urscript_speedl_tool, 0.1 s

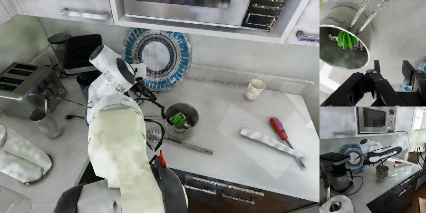R -40 615 568, 49 85 19, -62 19 76, 40. Camera 798, 0 77 64, 100 0 0

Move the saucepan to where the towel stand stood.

speedl(in_tool([-0.040, -0.041, 0.088, 0.09, 0.13, 0.04]), a=5)
rq_move(138)
